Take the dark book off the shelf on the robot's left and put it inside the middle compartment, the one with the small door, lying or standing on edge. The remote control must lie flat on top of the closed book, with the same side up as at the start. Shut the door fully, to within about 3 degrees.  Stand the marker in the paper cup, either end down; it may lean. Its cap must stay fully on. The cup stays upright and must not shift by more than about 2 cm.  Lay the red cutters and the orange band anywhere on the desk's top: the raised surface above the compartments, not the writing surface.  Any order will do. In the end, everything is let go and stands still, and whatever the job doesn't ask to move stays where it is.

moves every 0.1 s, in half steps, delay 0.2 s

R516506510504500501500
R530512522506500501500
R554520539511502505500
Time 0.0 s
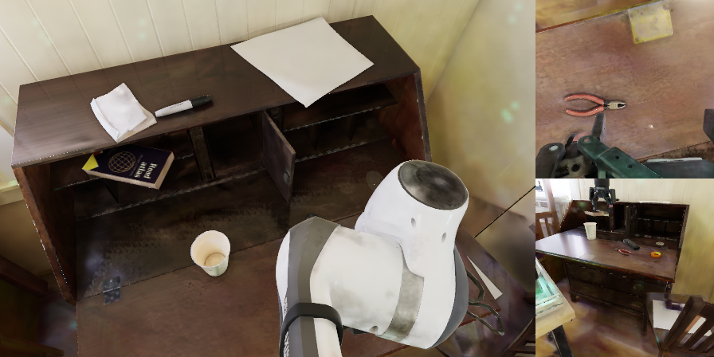C557 R534659294494600499401494488088e510551187

R572528549515502506500
R570526549515502506500
R575528552515500506500
R576528557517500506500
R582530560519500505500
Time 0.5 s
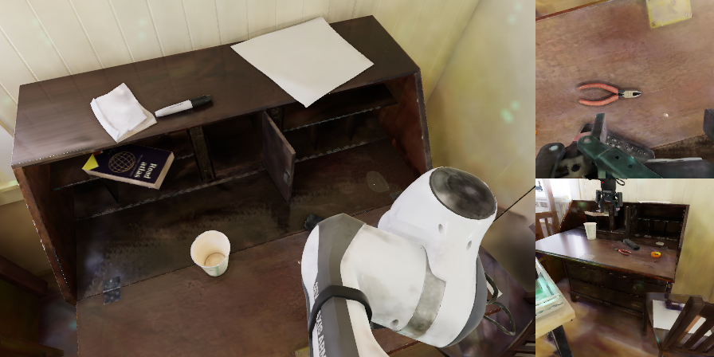C557 R544663300492600506401493489088e513551192

R568524548516500504500
R570526549516500502500
R574526552518502502500
R581528556520502503500
R569524544516502502500
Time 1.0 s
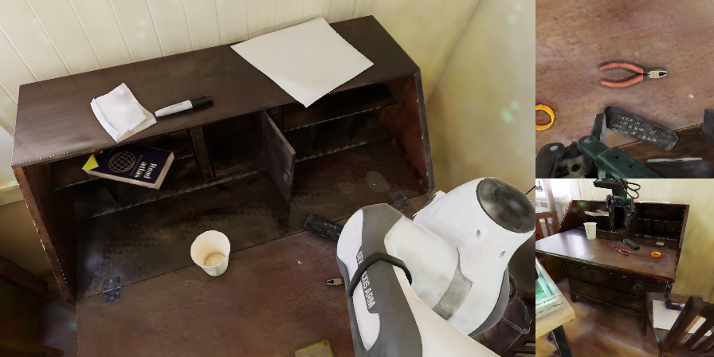C557 R556668309490598517401492490088e516551202

R573526545516502500493
R576528550519502497493
R583530556521502497495
R569526544517500496500
R574528543517502496500
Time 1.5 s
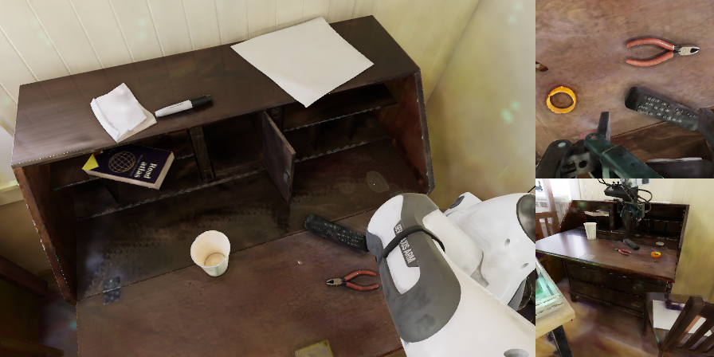C557 R567672315489596527401491492081e518552211

R579530547520502495500
R579530547520504495500
R587538547520504493500
R589544547521504491500
R573536539515502491500
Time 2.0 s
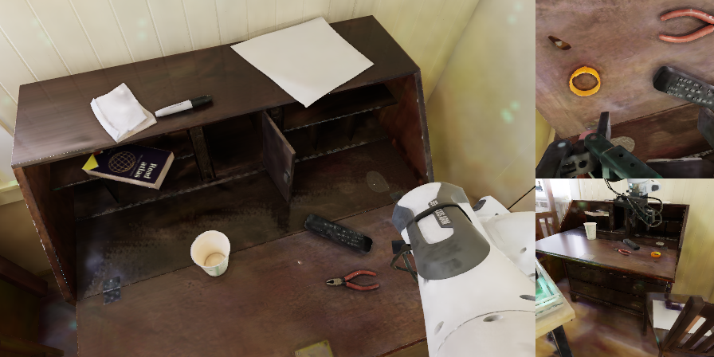C557 R578677323490592538401492494081e521555222

R564542539515502491500
R559544542515502491500
R555550543515504491500
R552554538512502493500
R540542529508502494500
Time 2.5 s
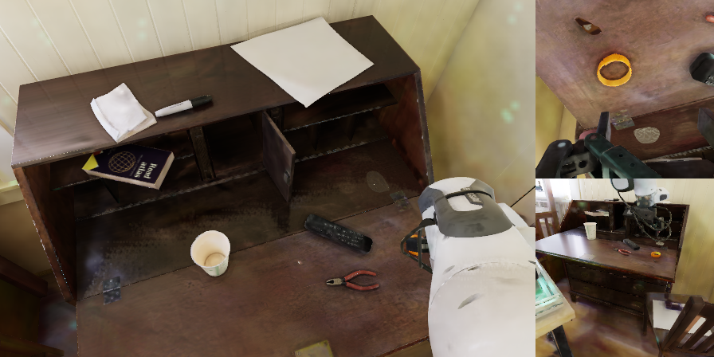C557 R590685330494587548400495496081e525561233

R532540527508500494500
R529534524508500494500
R524526520506500493500
R520526518503500495500
R517524515503500495500
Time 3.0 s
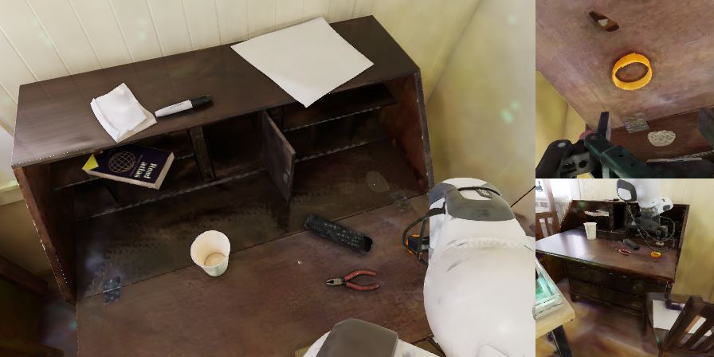C557 R594692333495586551400496497081e528566241

R515522514503500495500
R514518510503500495500
R514518510
R512518509
R512518509
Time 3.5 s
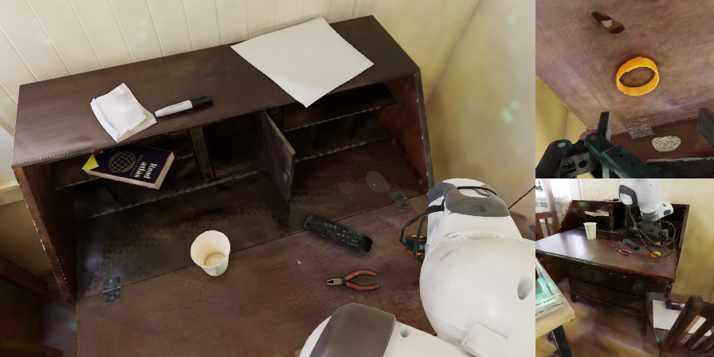C557 R595696335496585552400497497081e529568244

R513516507
R513512507
R513506505
R511502505
R512500503
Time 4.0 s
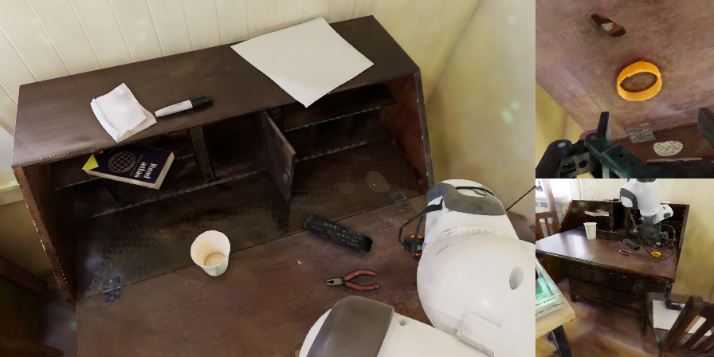C557 R595699336496585552400497497081e530570246

R512500503
R510500502
R506502501
hold
hold
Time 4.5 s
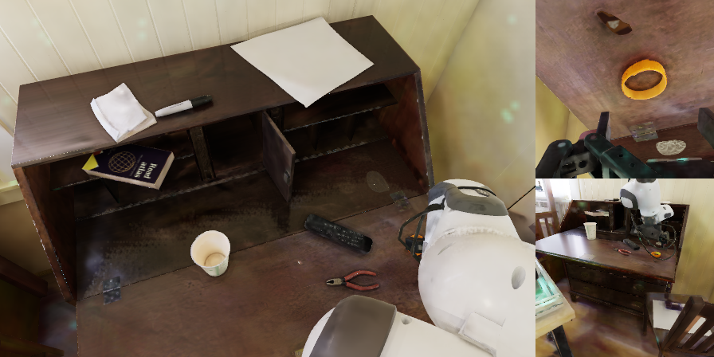C557 R596699336497585553400498497081e530570246

hold
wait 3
R499516504
R498532510
R498546514
R500550515
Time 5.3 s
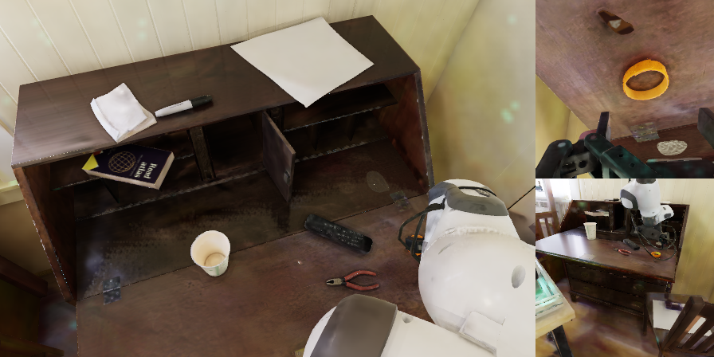C557 R596700337498585553400499497081e531571247

R503542513
R505534512
R505526512
R506520510
R504516507
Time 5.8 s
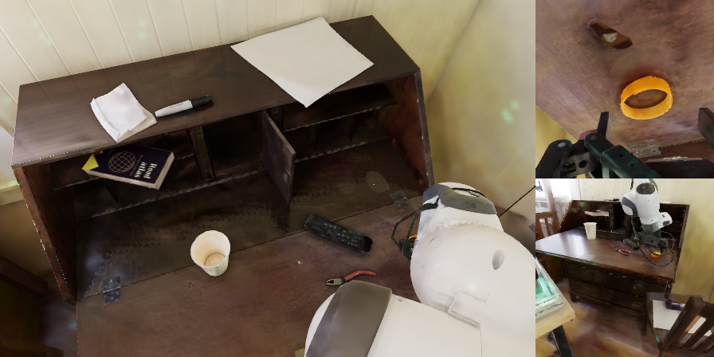C557 R595708338497585552400499497081e532575251

R504516507
R504516507
R502518507
R502514507
R503510505
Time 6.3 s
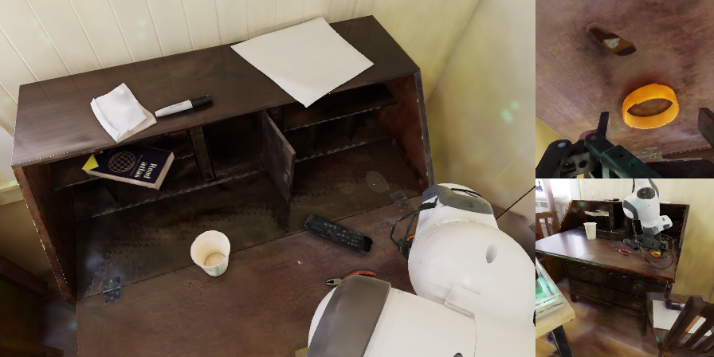C557 R596711340497585553400499497081e533577253

R503504503
hold
hold
hold
hold
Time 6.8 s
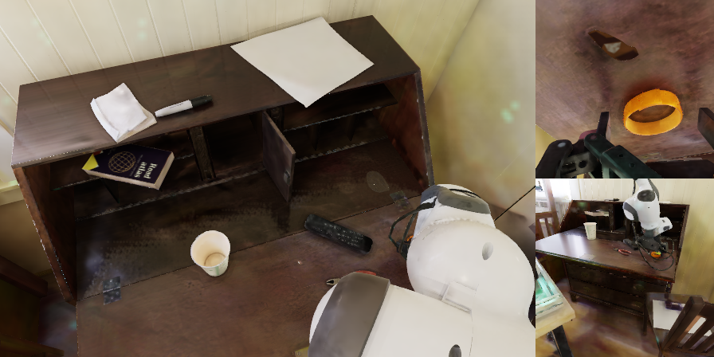C557 R596712340498585553400499497081e534579254

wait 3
R498500500500500500460
R500500500500500500460
R500500500500500500460
R500500500500500500460
R500500500500500500460
R500500500500500500460
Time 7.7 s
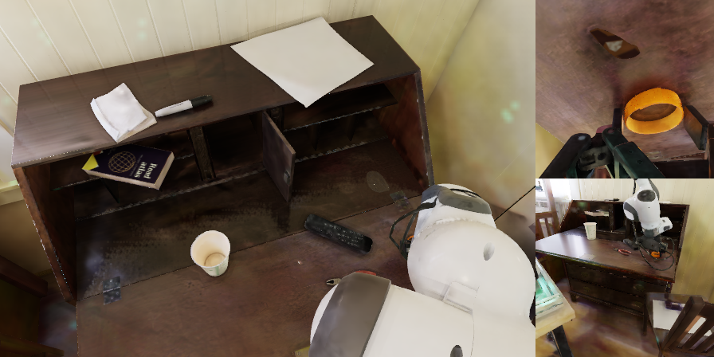C557 R596712340498585553400499497051e534579254

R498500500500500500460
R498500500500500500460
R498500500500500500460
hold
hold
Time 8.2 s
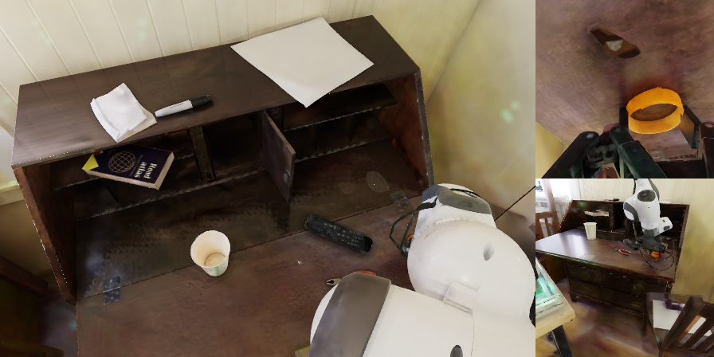C557 R596712340498585553400499497049e534578253

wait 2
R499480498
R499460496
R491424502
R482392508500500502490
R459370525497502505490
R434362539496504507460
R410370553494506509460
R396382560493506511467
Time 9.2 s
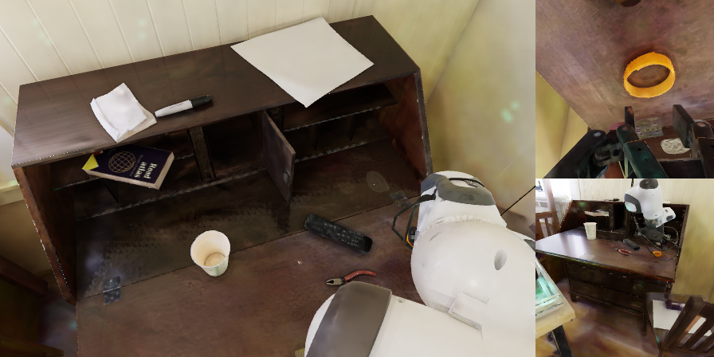C557 R596699345499584554400500497036e531574250

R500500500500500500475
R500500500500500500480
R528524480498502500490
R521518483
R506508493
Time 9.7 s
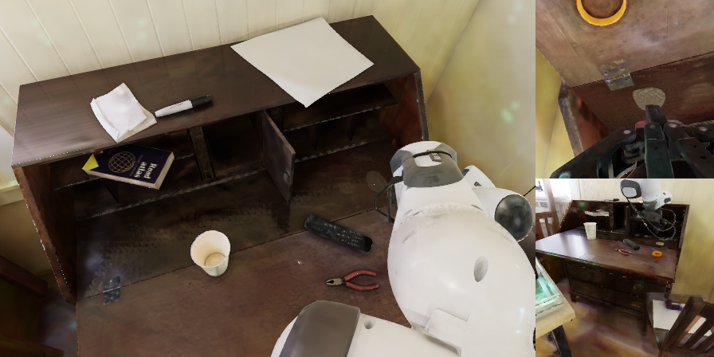C557 R586685355498583555400499497001e525569246

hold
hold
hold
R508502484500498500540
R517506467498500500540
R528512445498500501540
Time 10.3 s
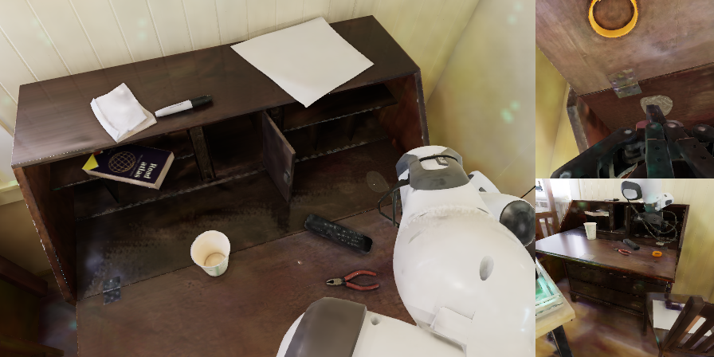C557 R588687353498584555400499497002e526569246

R537516429496500501540
R536520424497500503540
R531520427497498503540
R513512448499498504540
R505514458499496506532
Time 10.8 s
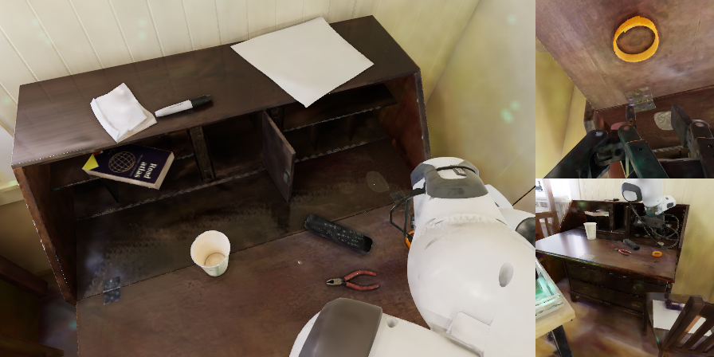C557 R595690345500585553400501498042e528569246

R500516467499496506523
R496514474499496506514
R497518481500498506506
R497522487
R496524491
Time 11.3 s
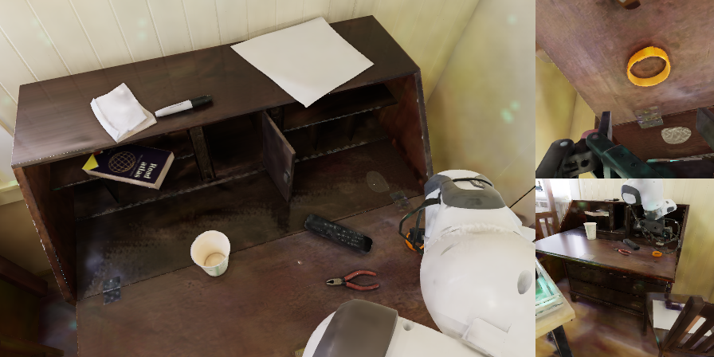C557 R598694339500585552400501498079e530569245

R496520493
R497518497
R496516501
R497518505
R499516506
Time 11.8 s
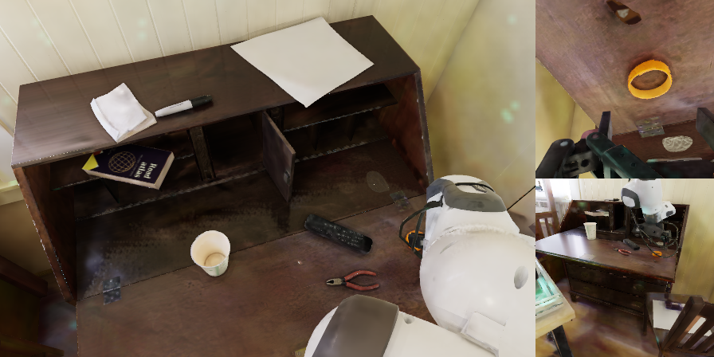C557 R598698338499585552400500498078e531571246

R500510506
R502506507
R502500507
R503498505
R501498504
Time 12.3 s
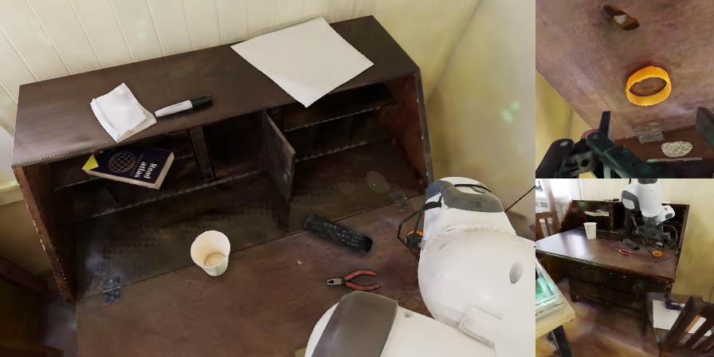C557 R597700338499585552400500498078e531571247

hold
hold
hold
hold
hold
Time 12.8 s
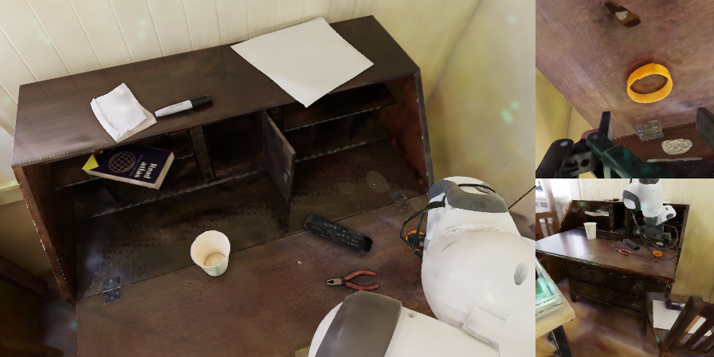C557 R598699339497585553400498498078e532572247

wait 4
R496516507
R492530515
R493542521
R497548520
R502540515
R509534513
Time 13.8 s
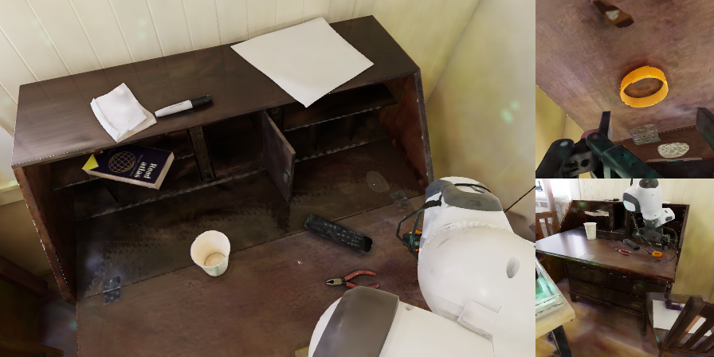C557 R596703340496585553400497497078e533573249

R512526509
R512522509
R511516507
R509516506
R509518506
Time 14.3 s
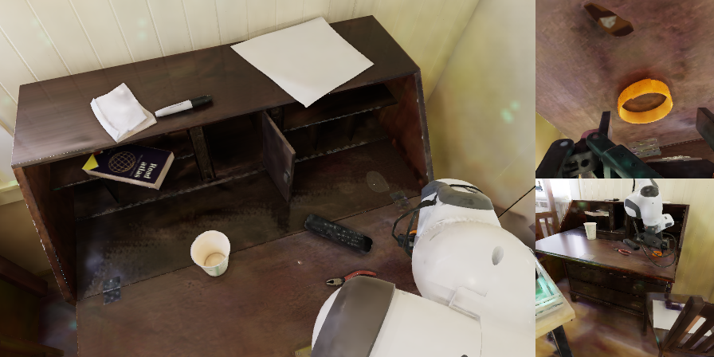C557 R595709343495585553400496496078e534578253

R509520504
R510518502
R510512501500502494500
R510506501500502494500
R510502501500502494500
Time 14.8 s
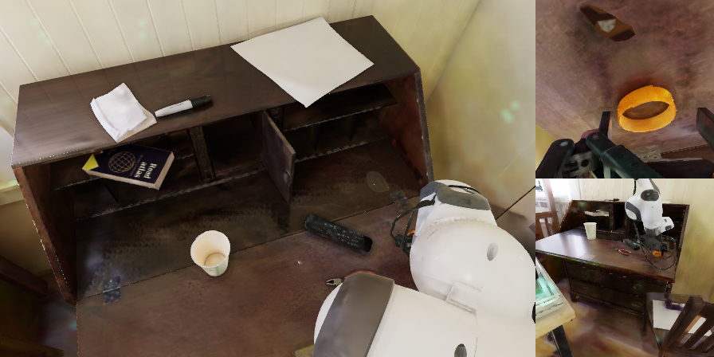C557 R595712343494585553400496496078e535579254

R511500499500504494500
R511500499499504496500
R507502498
R504502499
hold
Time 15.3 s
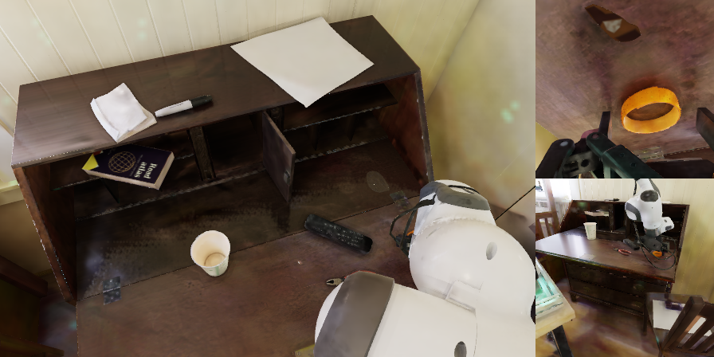C557 R596712344496585553400497496078e535580254

hold
hold
hold
R500500500500500500460
R500500500500500500460
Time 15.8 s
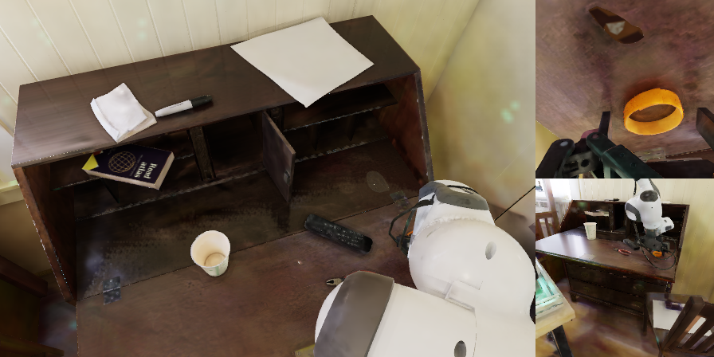C557 R596712343497585553400498497078e535580254

R500500500500500500460
R500500500500500500460
R500500500500500500460
R498500500500500500460
R498500500500500500460
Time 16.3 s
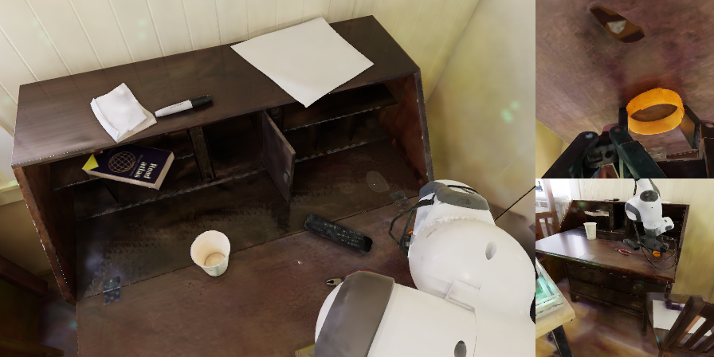C557 R596712344497585553400498497050e535580254

R498500500500500500460
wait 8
R499480498
R499460496
R490426499
R480394505498500501490
R454372519495502503490
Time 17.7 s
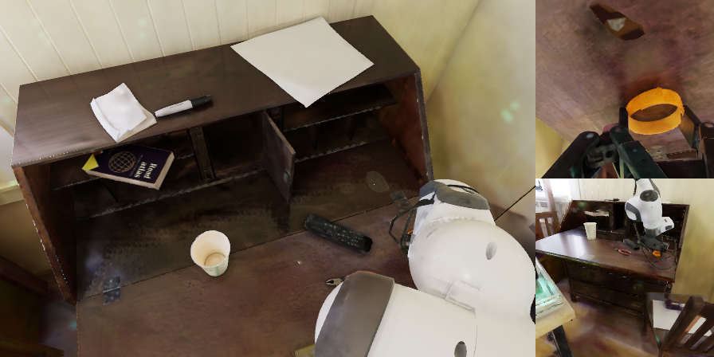C557 R597710344497584554400499497049e534578253

R429362529494502507490
R403368541492502508490
R389380546491504510490
R385394547491504510490
R385404547489504512490
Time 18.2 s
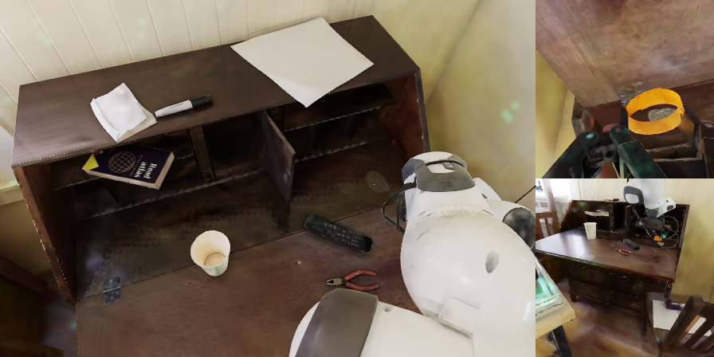C557 R589690354498584554400499497049e528571248

R387412546489504512490
R391412549489506510490
R392412551489506510490
R394412553490508508490
R394412553490508508490
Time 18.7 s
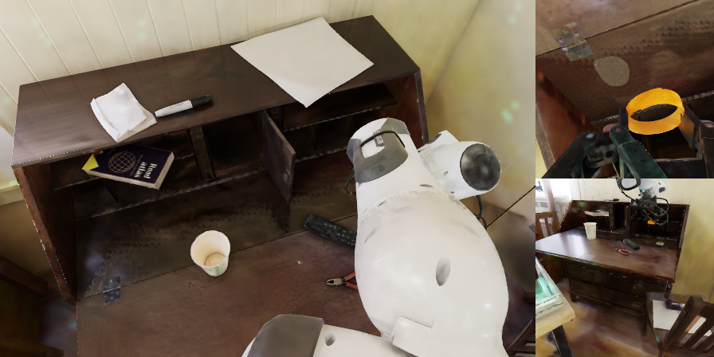C557 R566671369495585552400495498049e518566244

R394412551488508507490
R394414551488508505490
R396414550489510503490
R396418550489512501490
R396420550489512501490
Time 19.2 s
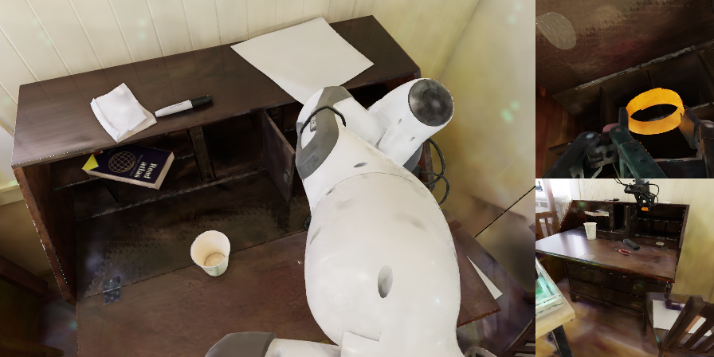C557 R546656381494586551400492501049e512565243

R410434545490512499490
R426448541488512497490
R440460541489514495490
R464478528489512493490
R464482530489512493490
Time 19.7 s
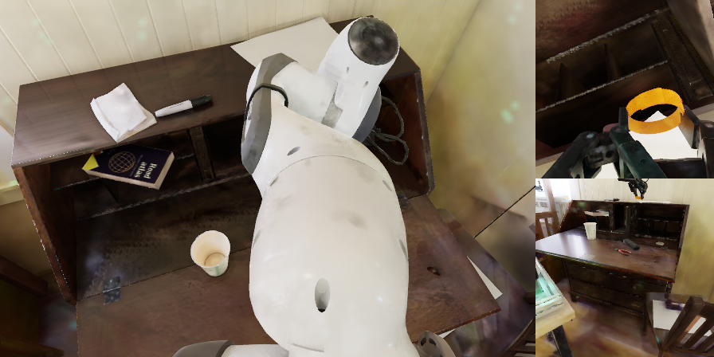C557 R525641391493586551401490504049e506565244

R459482533492514492490
R449476539492514492490
R459482531492512492490
R454486534492514492490
R453490538492516490490
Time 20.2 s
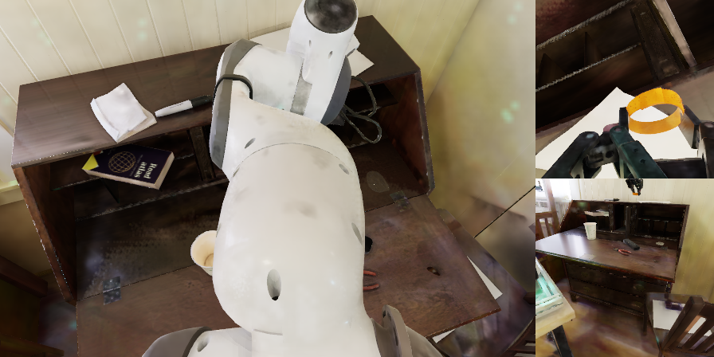C557 R512635399496586551401491508049e502569248

R455492538492516490490
R445498544493516488490
R443502547493518486490
R462506538495516486490
R464514536495516486490
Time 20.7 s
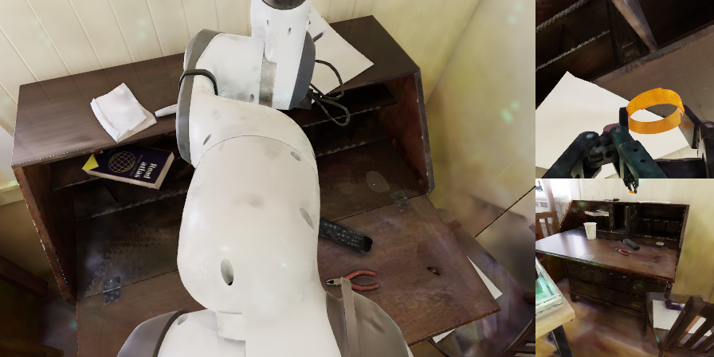C557 R499633406499586550401492512049e497575254

R464520534495516486490
R469528533495516486490
R469534531495516486490
R484528521495514488490
R492530515495512488490
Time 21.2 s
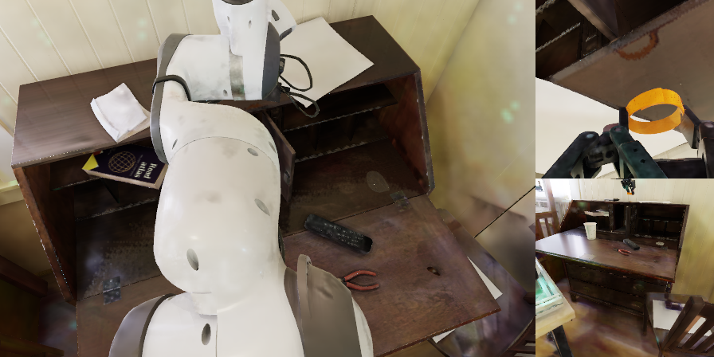C557 R489636413503586551402494517049e492583260

R499528510495512488490
R505522505495512488490
R506522501495510488490
R509522498495510488490
R509520496495510488490
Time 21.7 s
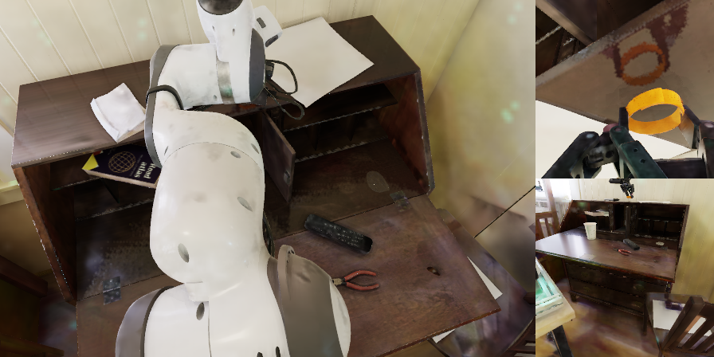C557 R486642417505586550402495518049e491588264

R512516495496510491490
R512516495496510491490
R512516493496508491490
R512516493498508491490
R512514495498508491490
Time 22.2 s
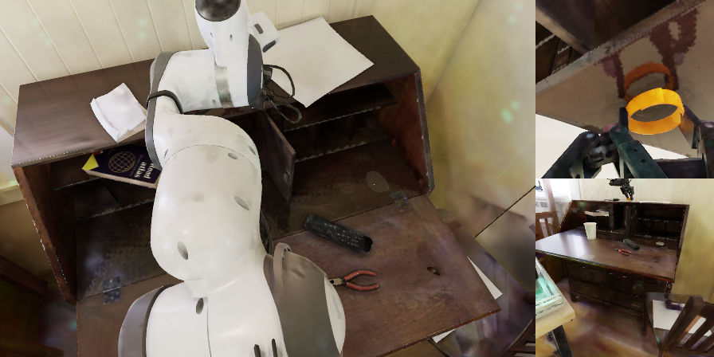C557 R486646417506587549402496519049e490591265

R512510495498508491490
R512506495498508491490
R512502495500508492490
R512502495500508492490
R512502495500508492490
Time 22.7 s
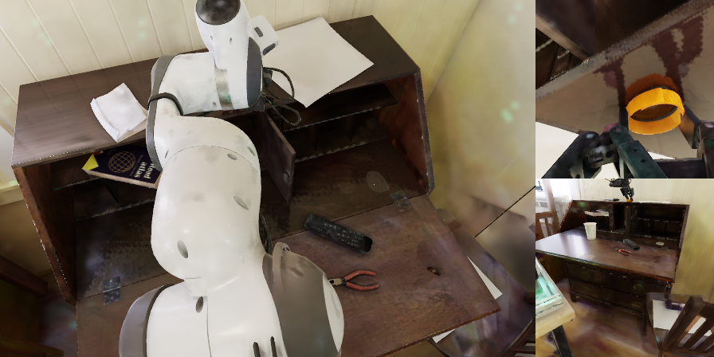C557 R486647417506587549402496519049e490591265

R510502494500506492490
R506502493500504494490
R503502495
R503502495
R503500497
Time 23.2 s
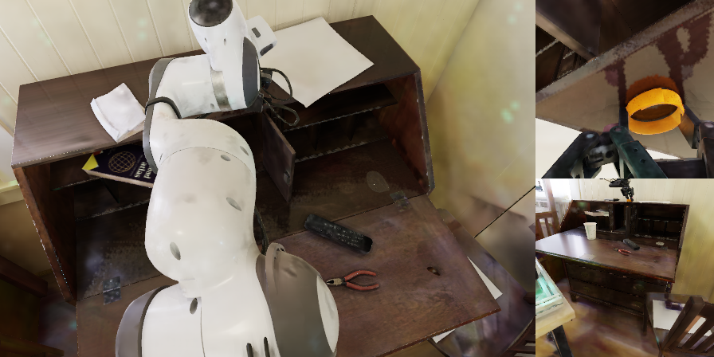C557 R487647417511587549403500522049e489591265

hold
hold
hold
hold
R499500498498500501518
R499500498498500501518
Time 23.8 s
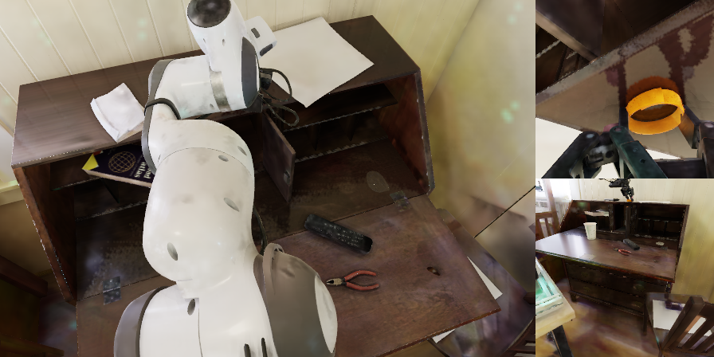C557 R487647417512587549403500523049e488591265

R499500498498500501518
R499500498498500501512
hold
hold
hold
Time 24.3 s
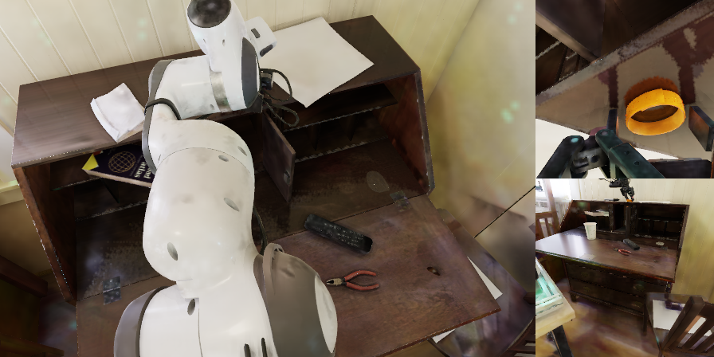C557 R487648416512587549403500523067e488591265

hold
hold
R498496501
R498496501
hold
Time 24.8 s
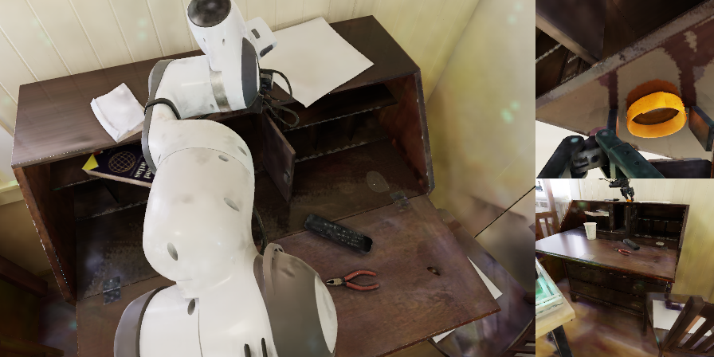C557 R487648416512587548403500523067e489591265

R497482497
R496464491
R501436473500504500500
R506414458500506500500
R518420437500514500500
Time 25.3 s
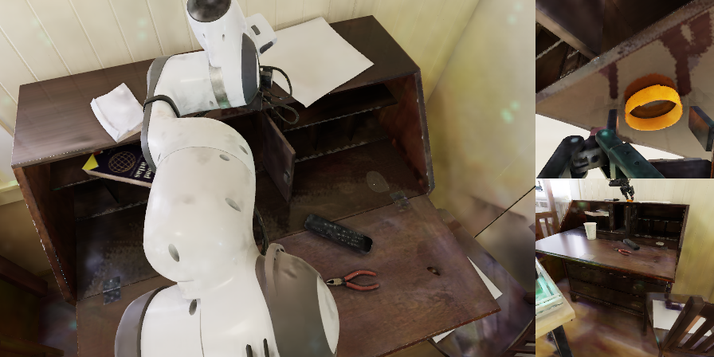C557 R487644416511587548403499523067e489589264

R529438417499522498500
R541458403497528497500
R533484418495522497500
R538502415494524499500
R547516411496526499500
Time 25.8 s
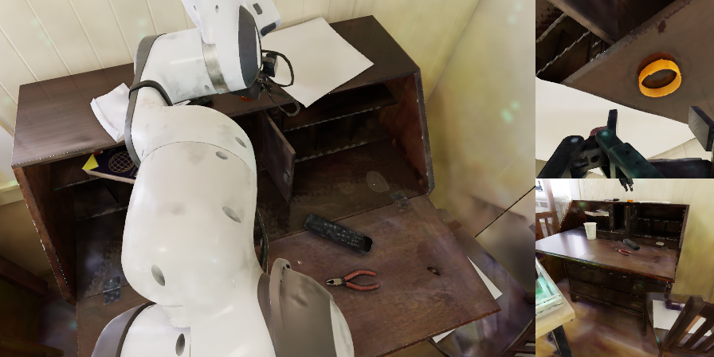C557 R490630408516587547405499532067e489580257

R558520403496532499500
R543518420498524500500
R543520420500524500500
R545524419502526500500
R553530414502528500500
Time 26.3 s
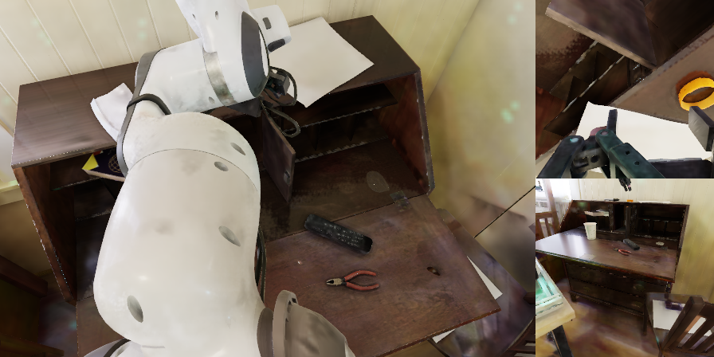C557 R499631394524588540412502548067e489571247

R540524432504522501500
R538528433506522501500
R540530432506524501500
R548536424506526500500
R536528441506518501500
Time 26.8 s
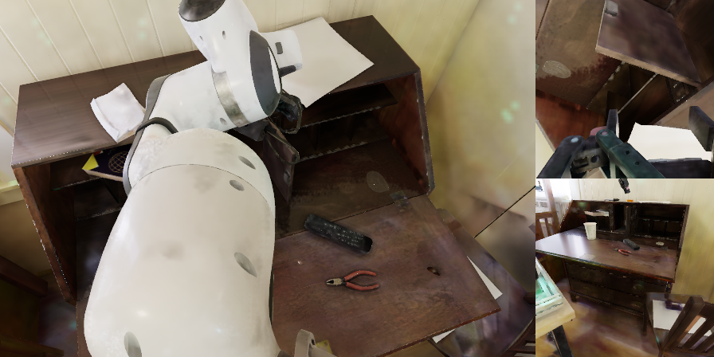C557 R507635382531589534421504561067e491565240

R536532439508518502505
R539534436508522502505
R545540429508526500500
R533532444508518502500
R531534444510518502500
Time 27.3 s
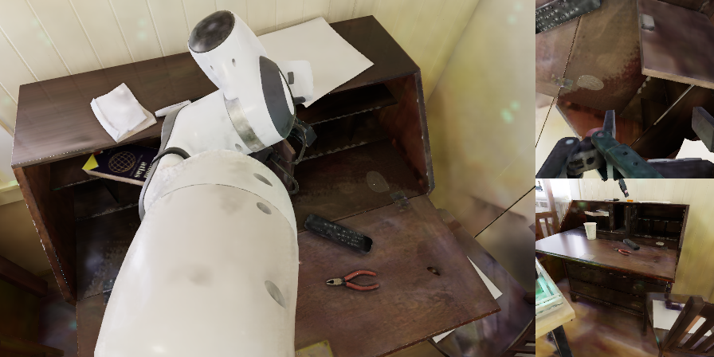C557 R515642371538588528432506573073e493561235

R534538440510520502500
R540544434510524502500
R530536448510518502500
R528540447510516502505
R530544446510518502505
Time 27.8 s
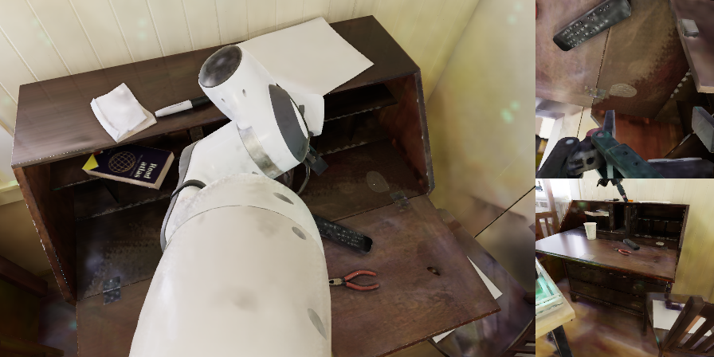C557 R523649360544587523444506583073e497558230

R534552439510522502500
R526540453509516504500
R527544451510516502500
R527546449512518503500
R531554442512522503500
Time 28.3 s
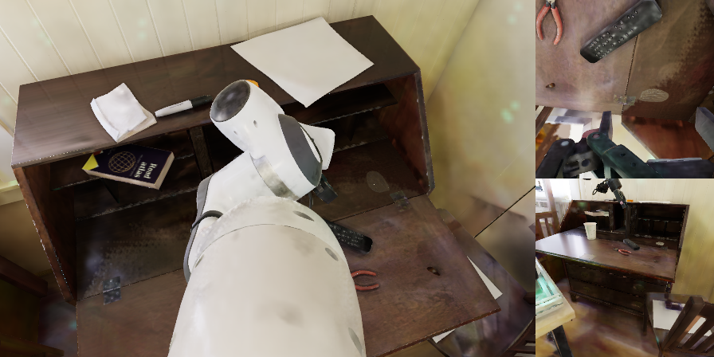C557 R530657349549585517457506590078e500557227

R522544454509516504500
R523546452510516502500
R525550451512516503500
R529558443512520501500
R520546455511514505500
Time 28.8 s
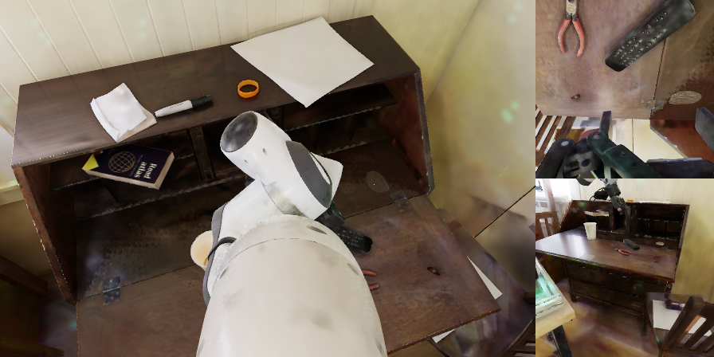C557 R536665340553584513468506595078e502556225

R522546454509514504500
R525548451512516503500
R524546453512514503500
R526554447512516503500
R529560443512516503500
